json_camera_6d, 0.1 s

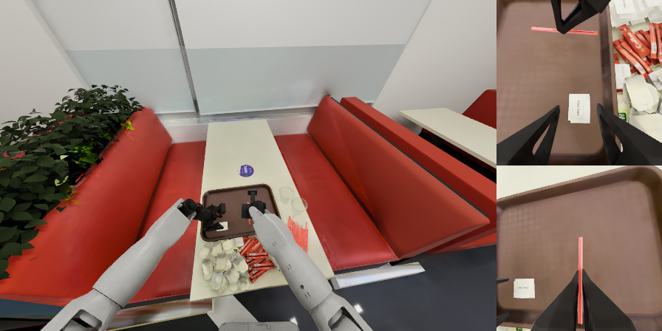R 4 241 829, -17 28 94, 99 7 15, 5. L -137 284 792, 58 51 64, 18 69 -70, 60. Base. Camera 807, 0 -72 -70
{"right": {"position": [0.004, 0.241, 0.829], "rotation": [0.020, -0.956, 0.292, 0.986, 0.068, 0.153], "gripper": 0.005}, "left": {"position": [-0.137, 0.284, 0.792], "rotation": [0.796, -0.521, -0.307, 0.178, 0.688, -0.704], "gripper": 0.060}, "base": [0.000, 0.000, 0.000]}

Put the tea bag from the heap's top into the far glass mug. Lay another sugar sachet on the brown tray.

{"right": {"position": [-0.021, 0.236, 0.841], "rotation": [-0.020, -0.955, 0.295, 0.982, 0.036, 0.184], "gripper": 0.000}, "left": {"position": [-0.149, 0.264, 0.779], "rotation": [0.759, -0.585, -0.287, 0.286, 0.695, -0.660], "gripper": 0.061}, "base": [0.000, 0.000, 0.000]}
